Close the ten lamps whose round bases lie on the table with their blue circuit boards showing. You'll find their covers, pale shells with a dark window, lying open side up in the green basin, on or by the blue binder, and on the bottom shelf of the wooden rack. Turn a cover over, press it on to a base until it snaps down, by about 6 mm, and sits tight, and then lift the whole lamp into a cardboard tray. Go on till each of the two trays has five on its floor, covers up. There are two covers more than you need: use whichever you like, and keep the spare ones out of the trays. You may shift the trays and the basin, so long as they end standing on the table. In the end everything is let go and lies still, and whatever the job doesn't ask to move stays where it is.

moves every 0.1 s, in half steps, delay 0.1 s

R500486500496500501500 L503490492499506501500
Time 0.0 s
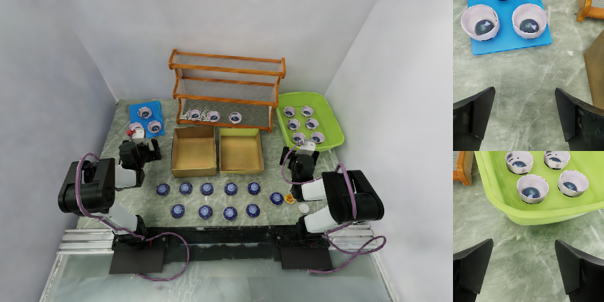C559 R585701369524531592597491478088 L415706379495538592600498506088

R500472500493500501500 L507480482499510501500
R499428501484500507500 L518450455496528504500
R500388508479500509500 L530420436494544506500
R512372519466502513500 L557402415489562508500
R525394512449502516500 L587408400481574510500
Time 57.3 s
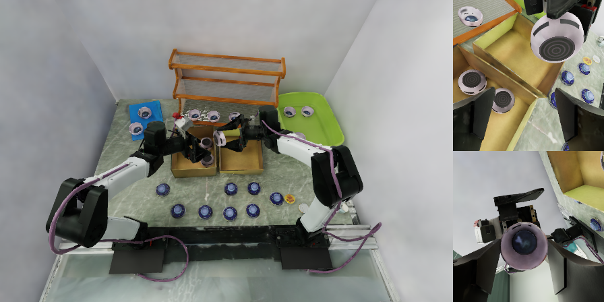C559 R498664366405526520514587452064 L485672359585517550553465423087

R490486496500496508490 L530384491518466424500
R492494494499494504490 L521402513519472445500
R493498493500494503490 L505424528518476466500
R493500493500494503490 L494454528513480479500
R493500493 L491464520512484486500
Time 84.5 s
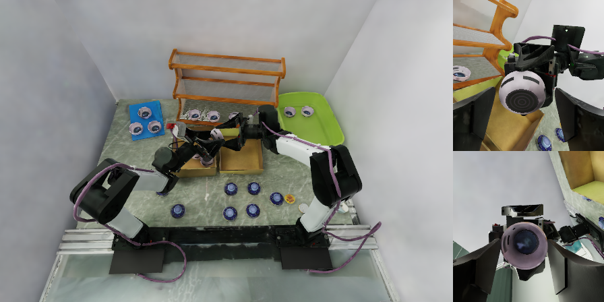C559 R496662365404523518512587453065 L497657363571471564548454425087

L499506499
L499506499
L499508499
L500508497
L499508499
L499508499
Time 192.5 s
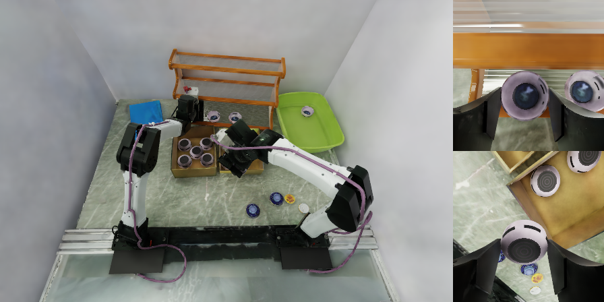C559 R515679349468591527545489589064 L464694428508541591600502491064

R517534639507418485490 L489404413496498496490
R509532630507424490490 L492408411490498490490
R504522596506438494490 L482414401483498477490
R500514569504450499490 L474418392475496466490
R498506538501466501490 L456446370468496456490
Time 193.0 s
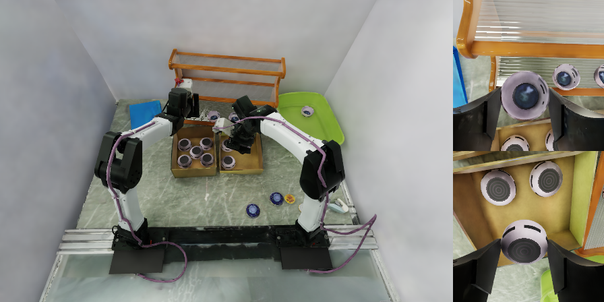C559 R519685373468593520506481598064 L462673412512542590599491491064

R495504521500476503490 L441472357463496450490
R496504510497486503490 L440504363464496454490
R497506506496492504490 L456518379467498460490
R497506506494496506490 L486518416475502471490
R497506506494498506490 L503520445482504481490
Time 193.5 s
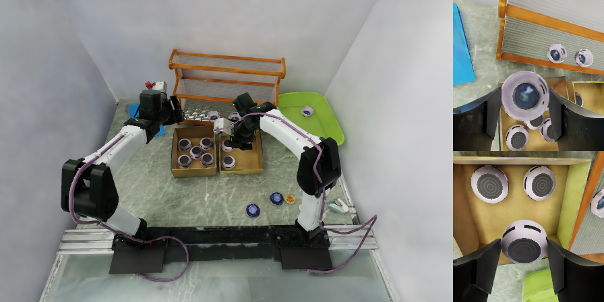C559 R519685375468593519498479598064 L451670395518551584595469498064

R497506506493498504490 L511514465487504490490
R499506504494500503490 L505512473490502493490
R499504501 L502508476493502496490
L500506477494502497490
L499506479
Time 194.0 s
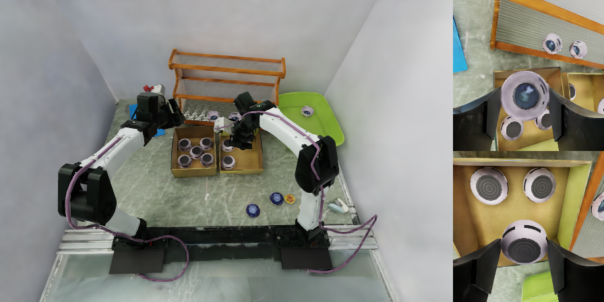C559 R518686375466593516498482598064 L453671392522553582594465497064

L496504482
L497500489
L497498494
hold
hold
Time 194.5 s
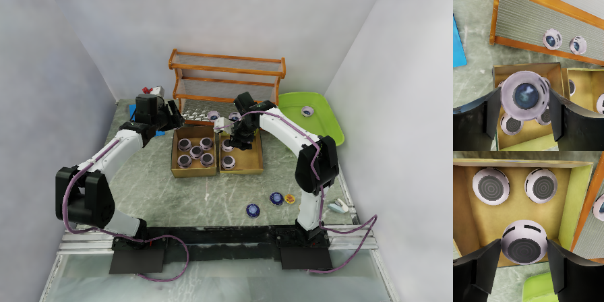C559 R518686375466593516498483598064 L453671390523554581593464497064

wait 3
R500506503
R501516501497500497490
R501542501492500494490
R503568503486500491490
R501594501482500490490
R500606503480502488490
R496594504483502494490
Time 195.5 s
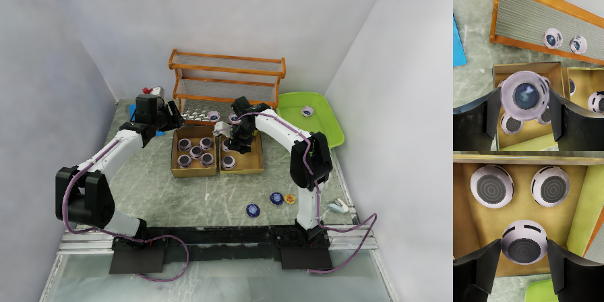C559 R519700375472596506497493600064 L453671390523554581593464497064

R491582505486502497490
R486554505490500504490
R480534505494500508490
R479516507497502511490
R479506507500502511490
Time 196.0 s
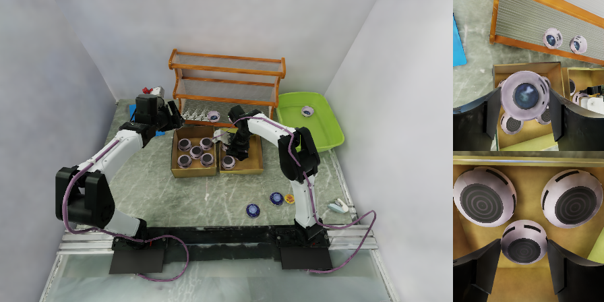C559 R517709375472596499497500600064 L453671390523554581593464497064

R483504505500502508490
R487506504498502507490
R490506501497502506490
R493506501
R494506500
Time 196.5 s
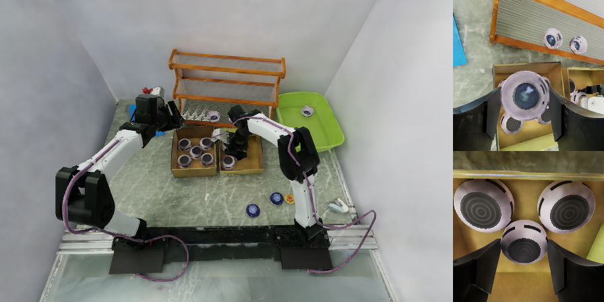C559 R516709375469595500496499600064 L453671390523554581593464497064

R494506500
R497506500
R497504500
hold
hold
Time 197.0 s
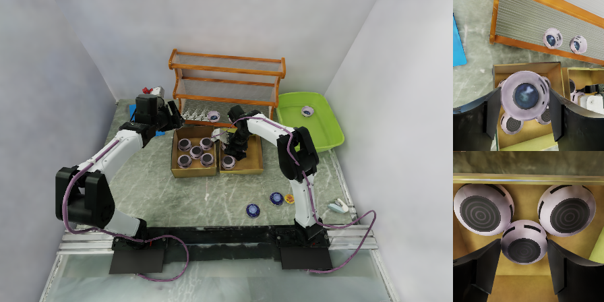C559 R515710375468595499497500600064 L453671390523554581593464497064

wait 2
R500502500
R500506500
R501510499
R501512499
R503512497499500499514 L506500497499498496490
R504514496497500497511 L511498495496498493490
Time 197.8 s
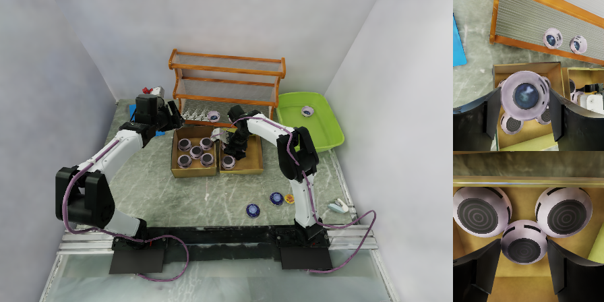C559 R515710376467595500497499600069 L453671390523554581593464498064

R503504494499500499509 L530496485489498480490
R503494494 L549492476482498467490
R504462496506500503500 L573488460473498451490
R504434496511500506500 L593482450466498438490
R503396492517504517500 L606474443462498431490
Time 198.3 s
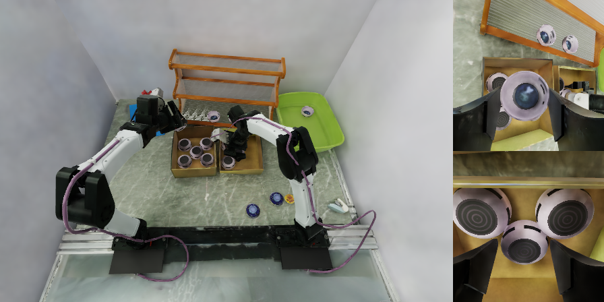C559 R515710376467595500498499600075 L459672387529557577585448506064

R500360486519510529500 L609468440460498427490
R498350472513520551500 L609462440460496427490
R494360465509530569500 L609460437460496424490
R488386453497538586513 L609464434459496423490
R480400453490542599513 L607468436459496423490
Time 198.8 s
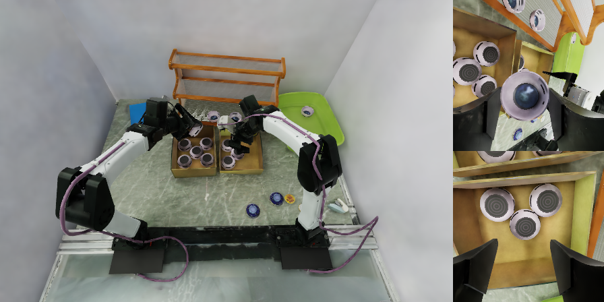C559 R516687372443581514513492599077 L477669377551557565557422524064

R467398457489542607510 L606464443460496424490
R460388461492542613500 L604456447463496424490
R458376465496544617500 L593452455470496432490
R461364468500544619500 L579450461474496439490
R462358475502544617500 L554450476484496454490
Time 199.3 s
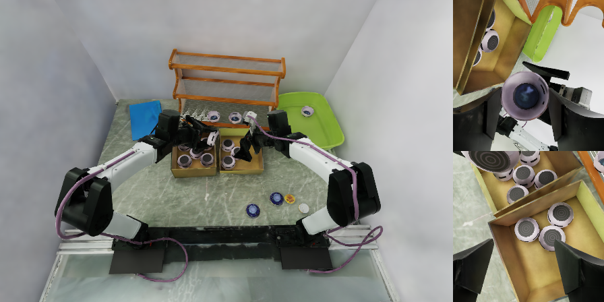C559 R514674363412536533542522588087 L495668367569547555521414547064

R468354475502546617500 L536454485492498466490
R465366481502542606500 L521460493499500479490
R461374488505540595500 L514468492502502487490
R458390496510530574500 L513476490503504492490
R466412511512522550500 L512480489503504494490
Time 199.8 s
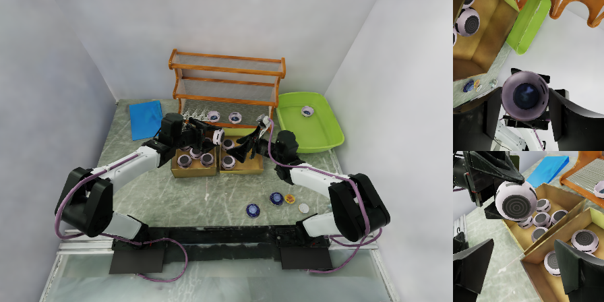C559 R508662359412498547542544580087 L497664367572542556511414550064

R485446520509518530500 L513482488503506494490
R494470517505516517500 L512484486503506497490
R497474511507512513500 L510486487503506497490
R498476507507510510500 L506490492
R500480506507508507500 L503494497
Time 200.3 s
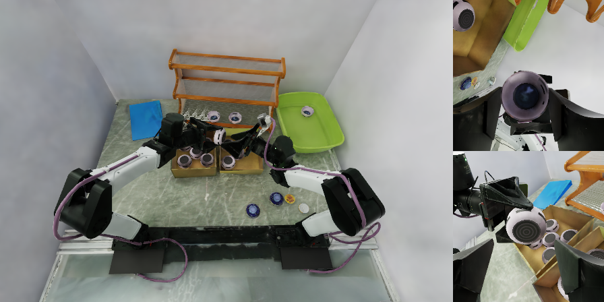C559 R506658361415489552541548578087 L499662366574540555510413549064

R499482504508508506500
R499482504508508506500
R500484503507506504500
R501490501503504503500
hold
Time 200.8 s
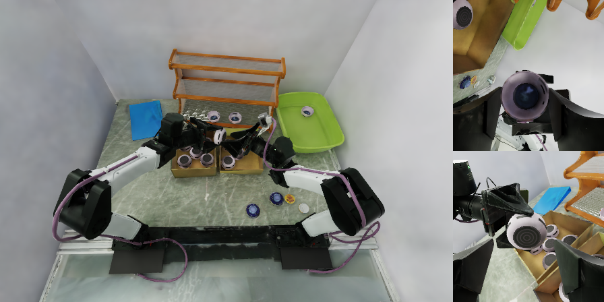C559 R505656362417485554542547578087 L499662365574539554510413549064

hold
hold
hold
hold
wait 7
R500504497
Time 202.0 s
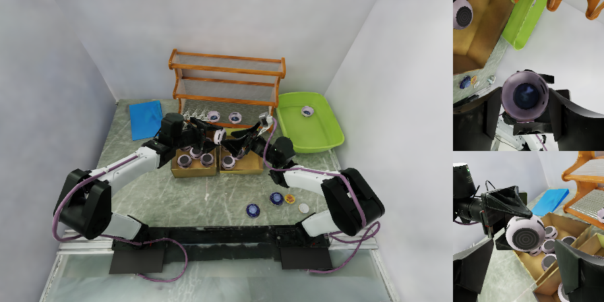C559 R506655362418485554543546578087 L499662365574539554510413549064

R499506499
R499506499
R499506499
R500506500
R500506500
R500506500
R500504500
R501504501 L499504501
R496506504
R490506507501500501500
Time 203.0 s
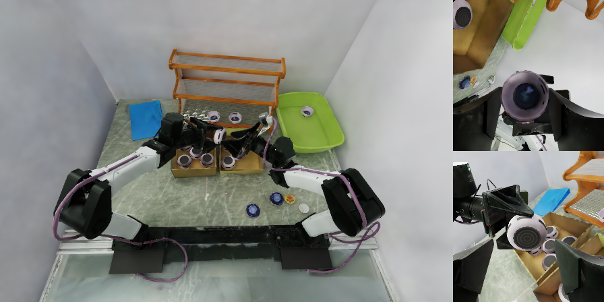C559 R505655361417485554542547578087 L499662366574539554510413549064

R479510512501498504500
R469510519503498506500
R467504523506500506500
R471484525508502506500
R480462525513504510500
